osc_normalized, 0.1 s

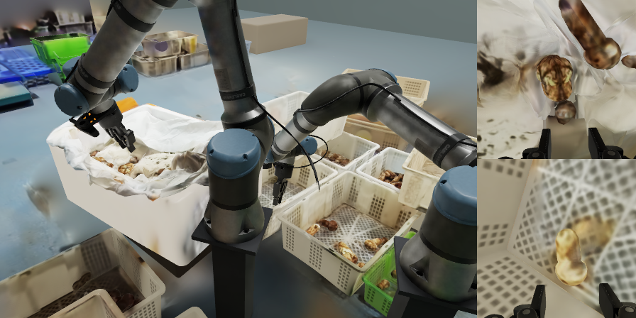R 518 222 90, -44 5 -90, 89 -9 -44, 52. L 199 681 449, 31 -8 -95, 29 96 2, 38. Camera -580 16 979, 81 28 -52, 33 -94 0

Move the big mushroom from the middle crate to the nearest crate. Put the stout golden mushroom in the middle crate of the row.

[-0.026, 0.003, -0.072, -0.001, 0.007, 0.022, -0.17, 0.023, -0.009, -0.068, 0.001, 0.000, -0.006, 0.13]
